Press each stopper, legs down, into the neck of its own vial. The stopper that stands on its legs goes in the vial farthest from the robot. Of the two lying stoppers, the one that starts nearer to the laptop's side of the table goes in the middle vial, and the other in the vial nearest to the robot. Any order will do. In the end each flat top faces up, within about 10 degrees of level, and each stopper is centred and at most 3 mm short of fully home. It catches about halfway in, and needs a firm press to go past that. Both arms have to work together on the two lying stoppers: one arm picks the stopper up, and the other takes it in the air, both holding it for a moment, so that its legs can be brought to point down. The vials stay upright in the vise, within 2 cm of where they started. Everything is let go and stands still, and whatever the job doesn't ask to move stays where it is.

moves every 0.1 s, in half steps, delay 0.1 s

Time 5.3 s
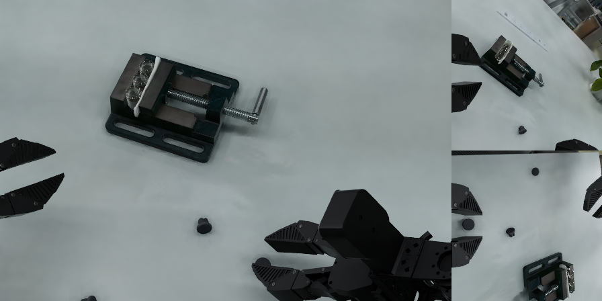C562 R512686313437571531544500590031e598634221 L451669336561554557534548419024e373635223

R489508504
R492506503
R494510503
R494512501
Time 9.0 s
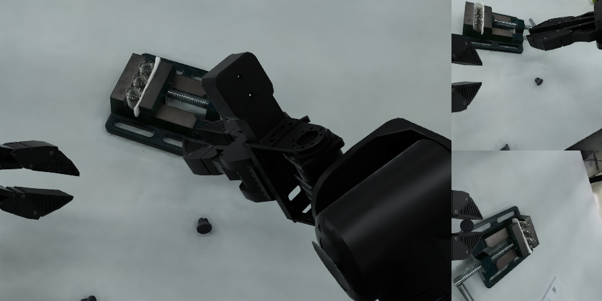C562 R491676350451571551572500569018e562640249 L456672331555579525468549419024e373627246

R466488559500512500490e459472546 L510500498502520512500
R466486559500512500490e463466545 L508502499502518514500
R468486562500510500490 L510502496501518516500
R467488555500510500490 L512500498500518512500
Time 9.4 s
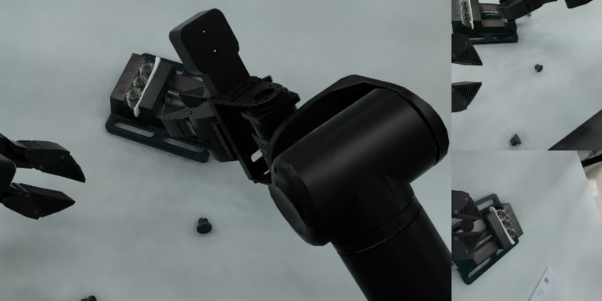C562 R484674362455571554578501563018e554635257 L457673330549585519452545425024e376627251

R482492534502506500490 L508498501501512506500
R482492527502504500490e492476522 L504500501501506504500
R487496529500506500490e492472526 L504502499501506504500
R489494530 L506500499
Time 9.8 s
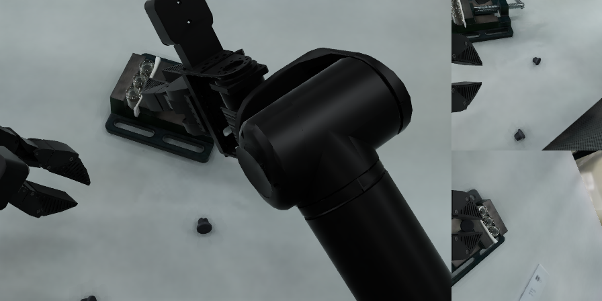C562 R480673368458571557580500560018e548631262 L458673330547587516445543429024e379627255

R490494524500504500490 L504500499500504502500
R489496518
R491496516502504500490 L504500499498502502500
R493496516e503476516
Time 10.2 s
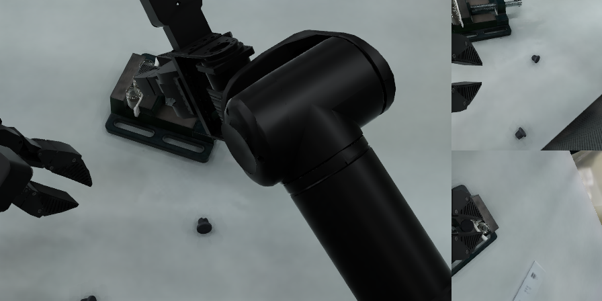C562 R478672372459571558582500558018e546627265 L458674330546588514442542430024e379627256

R492496514500504500490e507472519 L504498499500502502500
R505498519
R500498514 L502500500
R497500505
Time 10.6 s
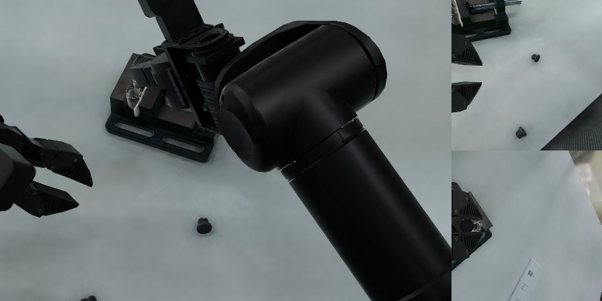C562 R477672375460571558583500556018e546624267 L459673330545588514442541430024e380627256

R496498503
hold
hold
hold
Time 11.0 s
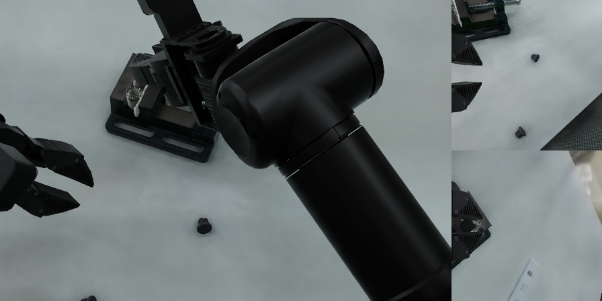C562 R477672375460571558583500556018e545623268 L459673330545588514442541430024e380627256

hold
R495500507
R490500514
R487502519
R487504520
R490508514
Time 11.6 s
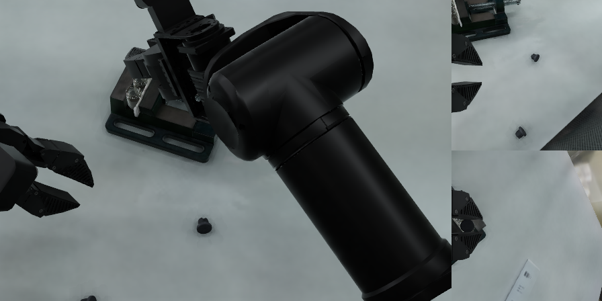C562 R474672378459570558583501556018e543620269 L459673330545588514441541430024e380627256

R498512513
R501516506
R502516502
R500514500
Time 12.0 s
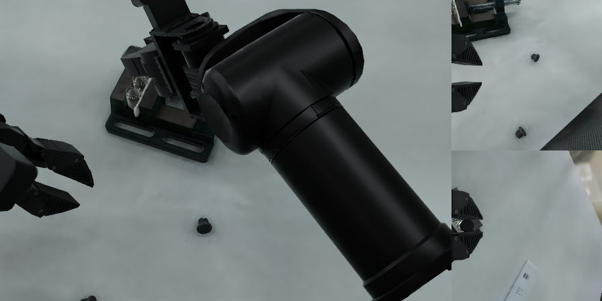C562 R474675380460570559583500556018e543617271 L459673330545588514441541430024e380627256

R500516500
R500516500e505490505
R500518498e505488505
R504512499
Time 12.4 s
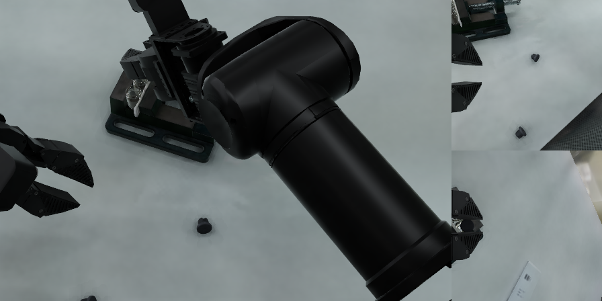C562 R473677380460570559583500556018e543617271 L459673330545588514441541430024e380627256

R502506498
R502504498
R502504498
R502504498
R502504498
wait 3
R502502498500502500514
R502502498500502500509
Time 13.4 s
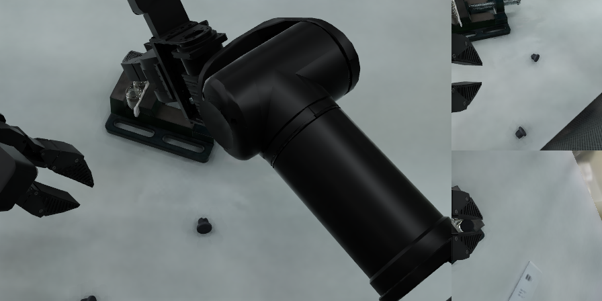C562 R474677380460570559583500556018e543616272 L459673330545588514441541430024e380627256

R500502498500500500507
hold
hold
hold
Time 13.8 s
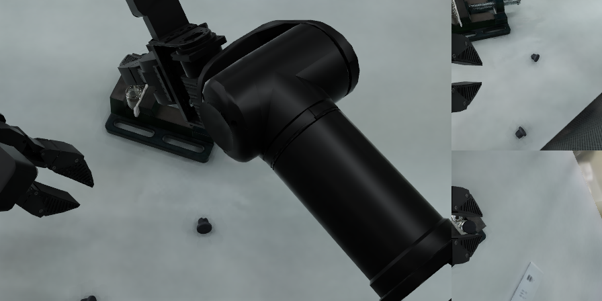C562 R473678380460571559583500556026e543616272 L459673330545588514441541430024e380627256

hold
R500492502
R500484502
R499476504
R497468507
R497476505500500500482
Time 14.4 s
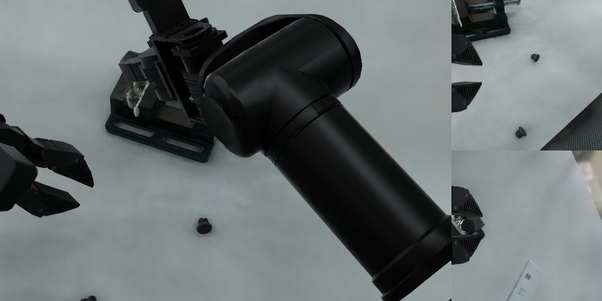C562 R474675380461571559583500556026e544615272 L459673330545588514441541430024e380627256

R496486503500500500482e501484508
R496494501500500500486e501488506
R501496504
R500498502
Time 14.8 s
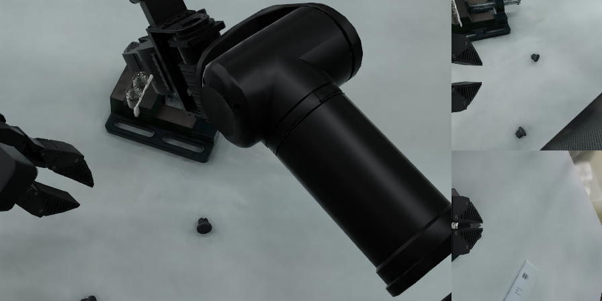C562 R474674380461571559583500556006e544613273 L459673330545588514441541430024e380627256

R498496502
hold
hold
R498508498
R498518498
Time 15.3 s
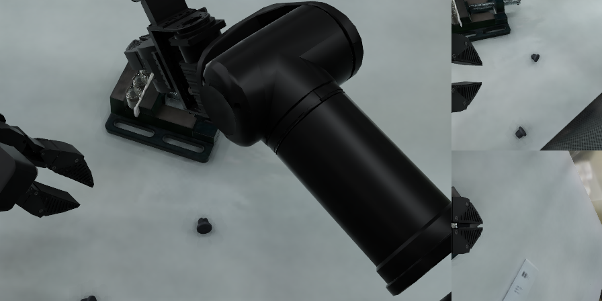C562 R474673381461570559583500556005e544613273 L459673330545588514441541430024e380627256

R499524496
R501524494
R501520494
R503522491496500499500e503494504
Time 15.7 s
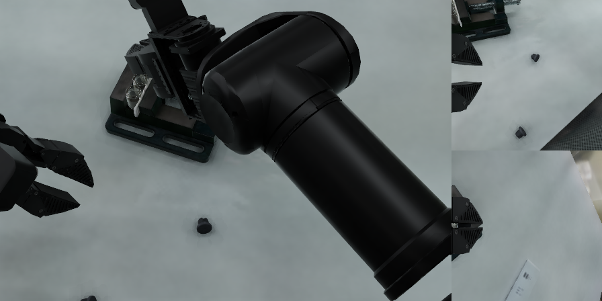C562 R473676381461570560583499555005e544614273 L459673330545588514441541430024e380627256

R504524489e503490504
R511522492
R510524490495500497500
R510524488495500497500
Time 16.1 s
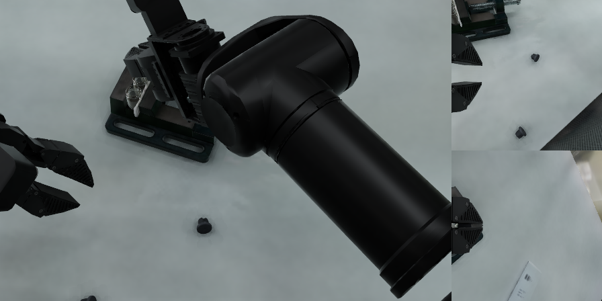C562 R473677380460570559583500556005e544613273 L459673330545588514441541430024e380627256

R510524490495500497500
R510524490495500497500
R510524490495500497500
R510524488495500497500
R510524488495500497500
R510524490495500497500
R510524490495500497500
R505512495
R502498502500500498500
R506476499500500498533
R509456494500500500533
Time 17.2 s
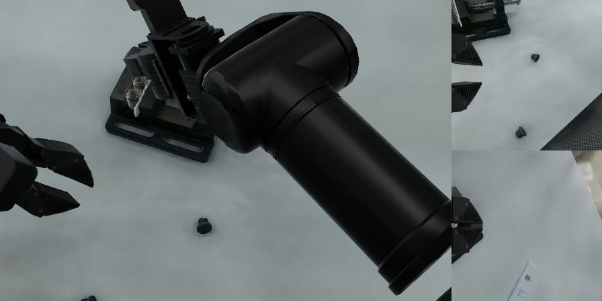C562 R473676380461571558583500556011e546612273 L459673330545588514441541430024e380627256

R521448478500500500526
R535456459500500498511
R538470453
R538474451498498500500e569504488
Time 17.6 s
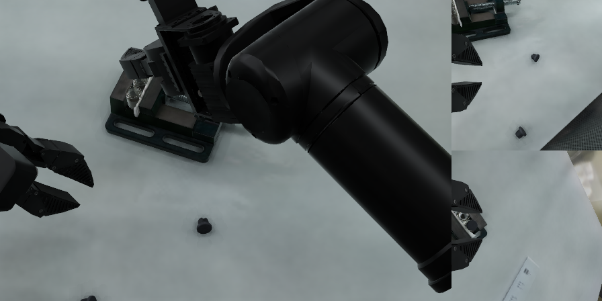C562 R479666374462572558583499556038e555613272 L459673330545588514441541430024e380627256

R539474446e567500486
R544474452497498496500
R540472450 L512504500501508504500
R540470448 L524508498500514510500
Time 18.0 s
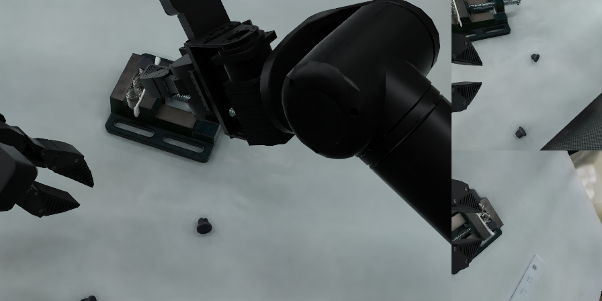C562 R486661363461573556582500557038e567613269 L459674330544589513440540431024e381627258

R540474450498500498500 L528508499500514510500
R540476448 L535510502500518512500
R542472448498500498500 L539514501501520516500
R542474450 L545512500501520516500
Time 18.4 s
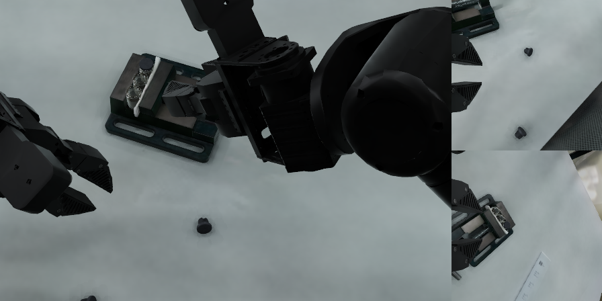C562 R494655353462574555582500557038e576614265 L466676330537593508428534440024e389628264

R540474452498498498500 L541512501501522516500
R542474448 L543512501501522516500
R540472452498500498500e535502478 L541512501500520514500e544480541
R540474450e535498478 L541514501501522516500e544474543
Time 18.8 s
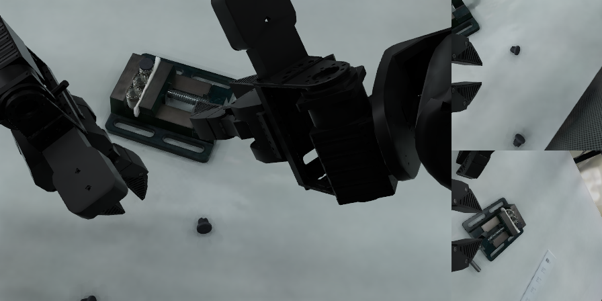C562 R501649343462575554582500558038e584614261 L475679329527596504416526452024e399627272

R542472448498500498500 L539514503501522518500
R542474452 L541514501501522516500
R540474452499500496500 L539514501501520516500
R542474448497498496500 L539514503501520518500
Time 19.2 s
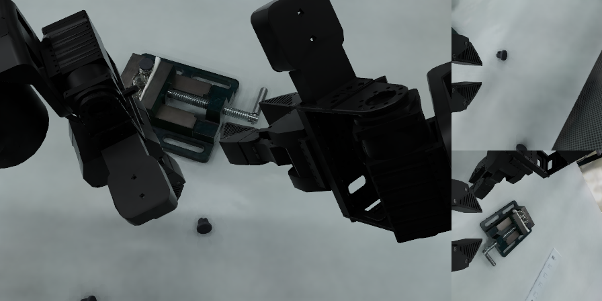C562 R509643332463577553582500558038e592612256 L483682329516599501407515466024e410622280

R540474450 L541514501501520516500e561464534
R541472458 L535512502501520516500e556458531
R536474461500500498500 L525510506501518516500
R531480466e534472476 L527510501500514512500
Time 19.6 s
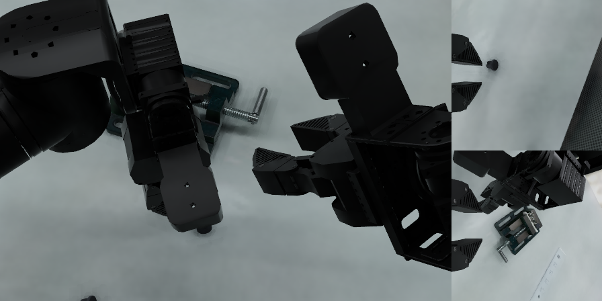C562 R516638323463578551581500559038e599608250 L491684329505600500402505480024e422617285

R524484473 L519510503500510510500
R519488478 L514508502501508508500e531472513
R515490481498500498500 L507502503e512472510
R514492485 L495500505
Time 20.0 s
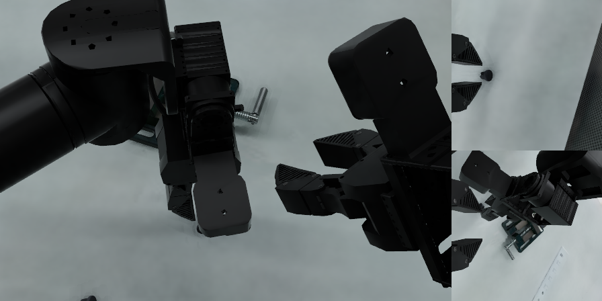C562 R519636318463578550581500559038e604604247 L494685329500600500401500486024e429614287

R512492490
R510494490
R510492490
R510492490 Le499482506
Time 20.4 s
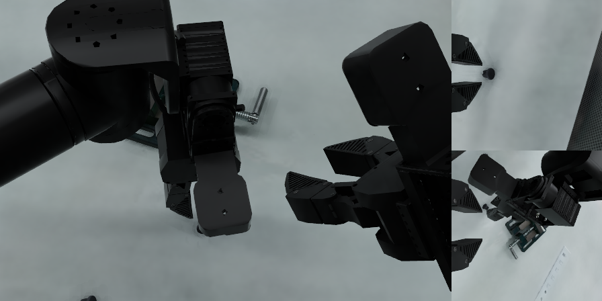C562 R521634315464579550581500559038e606603245 L494686330500600501401500486024e429612287

R509494492 Le499478508
R506498497 L495498505
hold
hold
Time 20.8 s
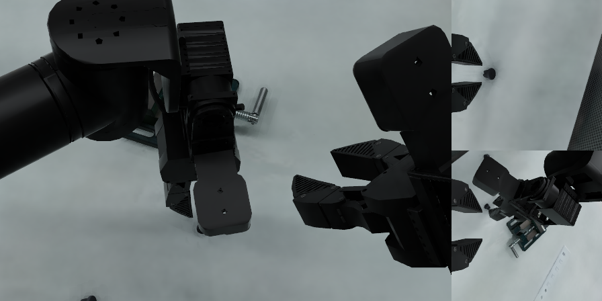C562 R522633315464579550581500559038e607602244 L494685330500600501401500485024e429610288

hold
hold
hold
hold
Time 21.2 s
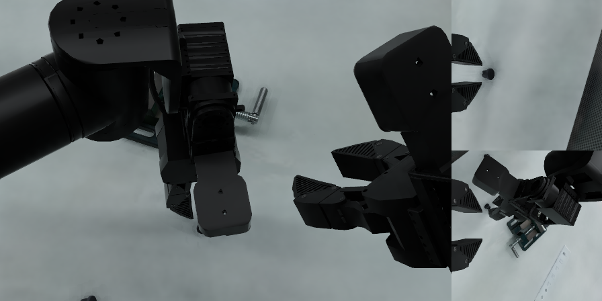C562 R522634315464579550581500559038e607602244 L494686329500600500401500486024e429610288

hold
hold
L500512500
L500524500
L500530498498498500500
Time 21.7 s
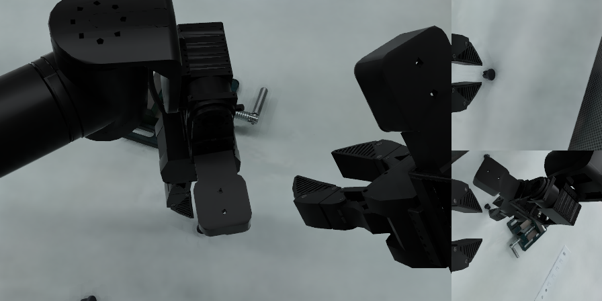C562 R522634315464579550581500559038e607602244 L494687330500600501401500485024e429610288

L499530496
L500526498
L499524496
L501518496
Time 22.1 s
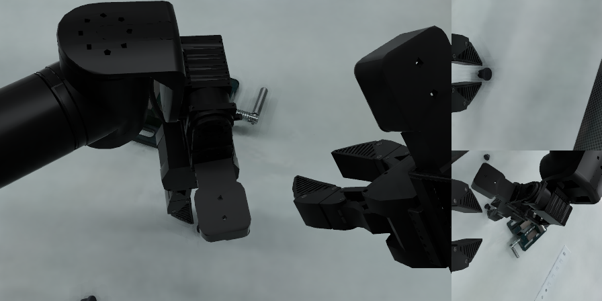C562 R522634315464579550581500559038e607602244 L494692330500600500401500484024e430612287

L499512496
L502506498500500500476
L502504498500500500476
L502502498500502500483
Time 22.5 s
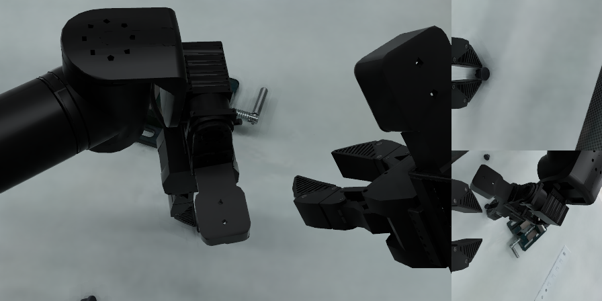C562 R522634315464579550581500559038e607602244 L494693330500600500401500484011e431612287

L502502498500502500489
L502502498500500500489
L502502498500500500489
L502478498497494494490
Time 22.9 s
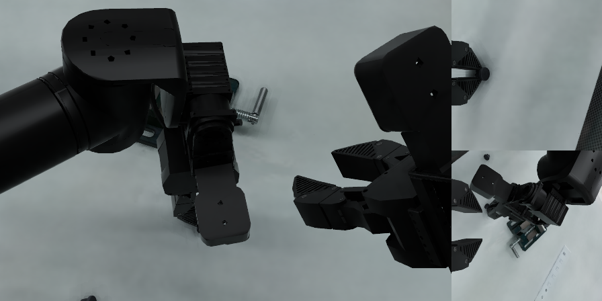C562 R522634315464579550581500559038e607602244 L494693330500600500401500484011e429612287

L502456498494486489490
L498450500493476481490
L502456500492472477490e438496497
L500468498490470475490e438502493
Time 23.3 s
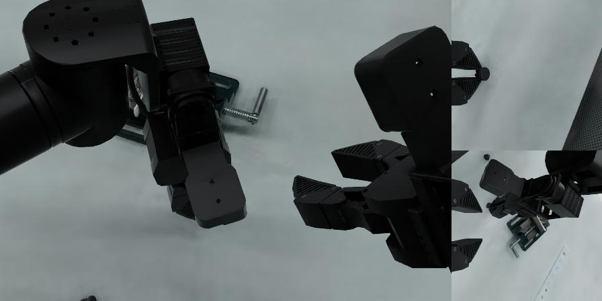C562 R522634315464579550581500559038e607602244 L494685329513599495406510469011e422612287

L500472498492472475490
L499476496492472475490
L501478494490470475490
L501478494489470473490
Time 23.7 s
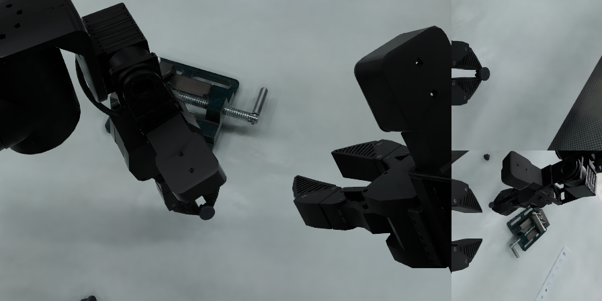C562 R522634315464579550581500559038e607602244 L494680329531595493418523448011e410614284

L499480496490470475490
L499480496490472475490
L501478494492472475490
Re504490499 L497480496490470475490
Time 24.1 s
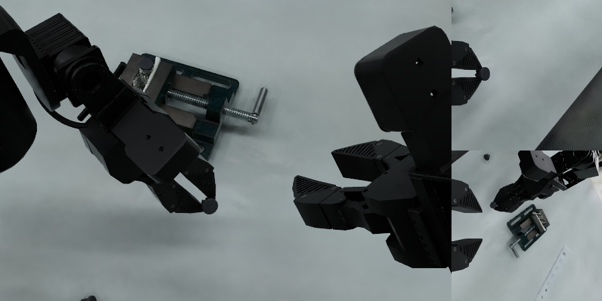C562 R522634315464579550581500559038e607602244 L494676329549587496436532430011e400618278

Re504490499 L499480494490470475490
L499480496490470475490
L497480494490472475490
L497480494490472475490
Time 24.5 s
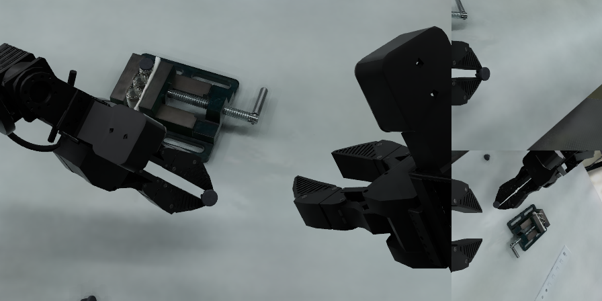C562 R522634315464579550581500559038e607601243 L495672328564577502459536416011e391621271

L497482494490470475490
L499480494490470475490
L497480494490470475490
L497480496490470477490
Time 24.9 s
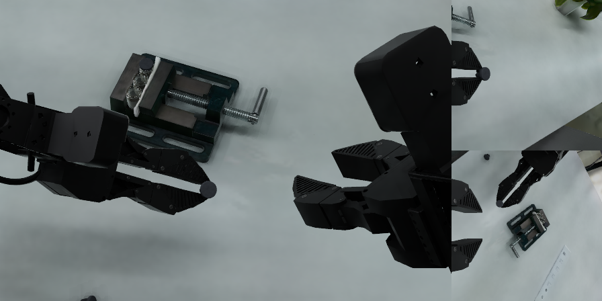C562 R522634315464579550581500559038e607601243 L494667328576563514489534407011e383625262

L497482494490472477490e476524454
L499480494492472475490e479524451
L497482494490470475490
R481506507 L495482495490470475490
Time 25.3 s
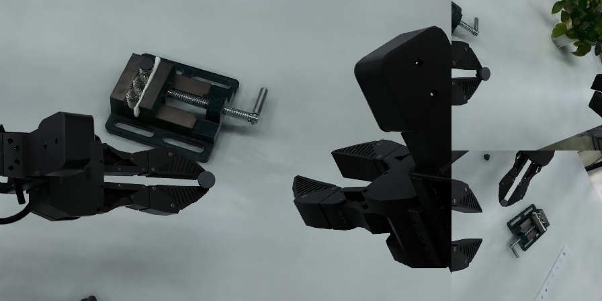C562 R522634315464579550581500559038e606602245 L494664328582552525512528405011e379628254

R460512515 L497480494490472475490
R438518519 L497484492490474477490
R433520522 L497482494492474479490
R448516515 L497488494493482485490
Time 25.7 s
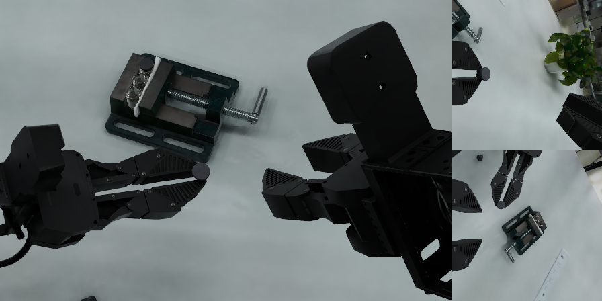C562 R513637318464579550581500558038e601604250 L493660328583540539535518408011e376630246

R452514515 L499488494493484485490
R451514519 L498484498495482483490
R448514515 L499486496495482485490
R471508509 L499492496497490492490
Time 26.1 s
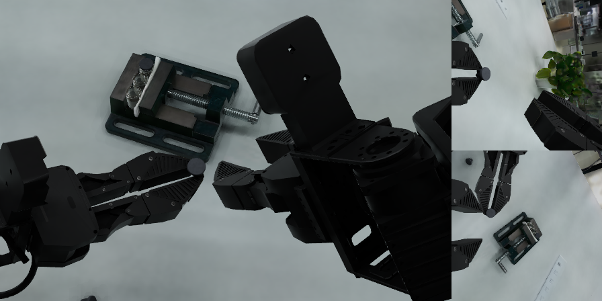C562 R503639322464579550581500559038e594607257 L493658328581534548548509413011e375632241

R477506508 L503492495497494492490
R477508510 L500490500496492490490
R473508507 L502492498496490490490
R479506506 L500492498499492494490
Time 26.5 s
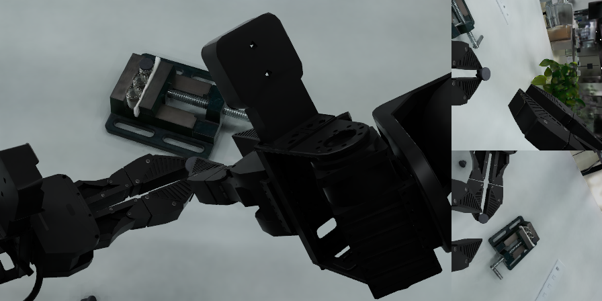C562 R499641323464579550581500559038e590608260 L493657327580531552554505416011e375634239

R483504507 L502492498499494494490
R485504507 L500492500499496494490
R485504505 L502492498499496494490
R485504505 L500492500499494494490
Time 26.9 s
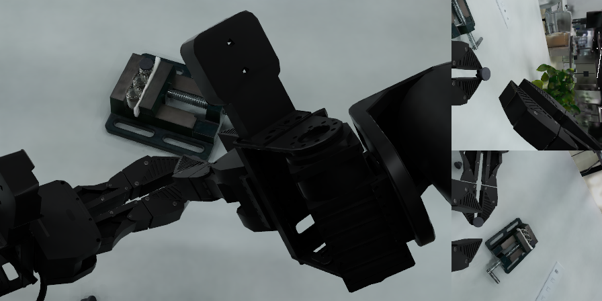C562 R496642324464579550581500559038e587609261 L493656327578529555557502418011e375635237

R487504504 L502492498499496496490
R492502503 L502494500
L500496500e505508495
Le505508495
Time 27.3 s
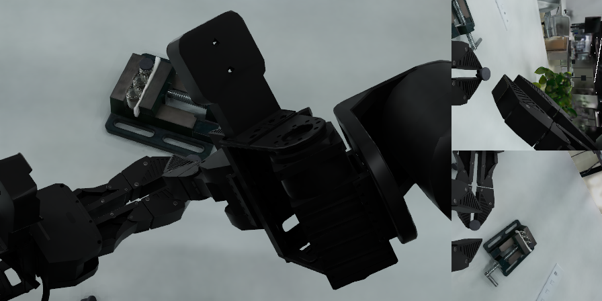C562 R494642325464579550581500559038e586609262 L493656327578528556558501419011e375635236

hold
hold
hold
R493506507500500498489
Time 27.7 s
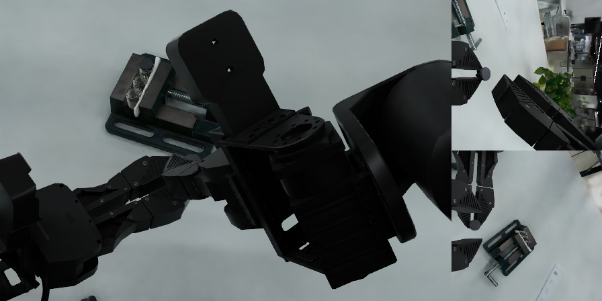C562 R494642325464579550581500559038e585609263 L493656327578528556558501419011e376636236

R486514515502500498489
R490512510502500498491
R490514504500498498500
R491516506502498498500
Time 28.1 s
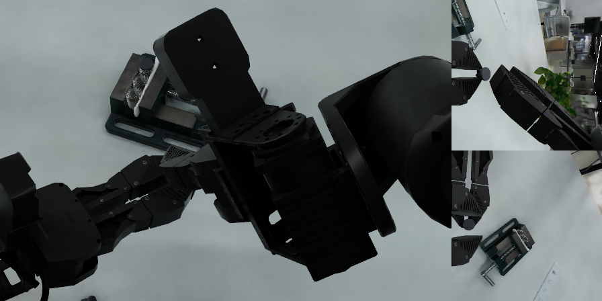C562 R492644328465578551581498558028e583610264 L493656327578528556558501419011e376636236

R491514506
R494516499
R498518498
R497520496
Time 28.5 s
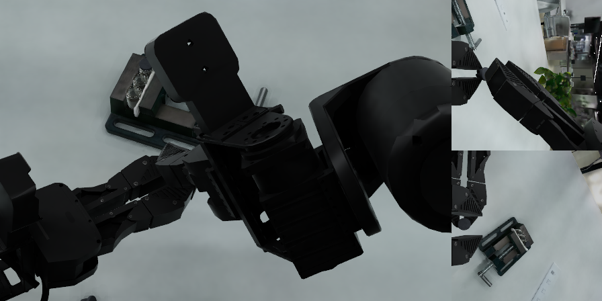C562 R491646329466578552581496559028e582611264 L493656327578528556558501419011e376636235

R497514496
R497512496
R500512498
R499510496
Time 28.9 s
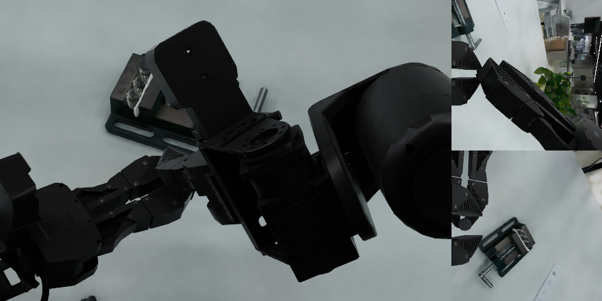C562 R491648329466578552581496559028e582612263 L493656327578528556558501419011e376636235

R499506496
R500504498
R500504498
R500504498498500498473
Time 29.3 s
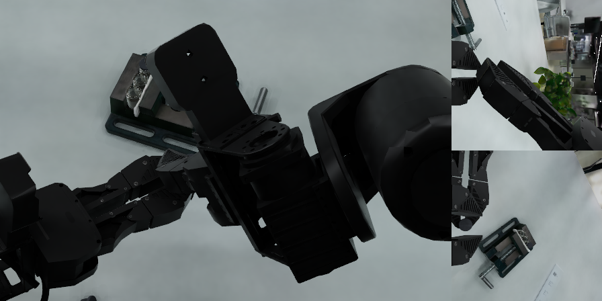C562 R491649329466578552581497559028e582612263 L493656327578528556558501419011e376636235

R500504498500500498473
R500500498500500500480
R500500500500500500483
R500500500500500500483
